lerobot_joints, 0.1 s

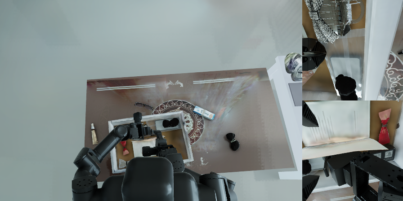R joints 1 -28 59 -122 61 56 45, 309 -33 120, 49 27 -83, 87 -4 50, 94. L joints -29 21 -56 -70 105 41 31, 361 -35 25, 7 -55 -83, 8 -83 55, 0. Camera 78 -20 1470, 34 0 -94, -4 -100 -1
{"right_j1.pos": 1.5, "right_j2.pos": -28.5, "right_j3.pos": 59.1, "right_j4.pos": -122.1, "right_j5.pos": 61.0, "right_j6.pos": 56.2, "right_j7.pos": 45.0, "right_grip.pos": 100, "left_j1.pos": -28.8, "left_j2.pos": 21.1, "left_j3.pos": -56.2, "left_j4.pos": -70.4, "left_j5.pos": 105.2, "left_j6.pos": 40.9, "left_j7.pos": 31.2, "left_grip.pos": 0}

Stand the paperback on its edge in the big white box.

{"right_j1.pos": -2.6, "right_j2.pos": -29.4, "right_j3.pos": 59.2, "right_j4.pos": -122.8, "right_j5.pos": 60.9, "right_j6.pos": 57.8, "right_j7.pos": 56.4, "right_grip.pos": 100, "left_j1.pos": -29.5, "left_j2.pos": 21.6, "left_j3.pos": -55.5, "left_j4.pos": -71.5, "left_j5.pos": 107.2, "left_j6.pos": 42.3, "left_j7.pos": 33.7, "left_grip.pos": 0}
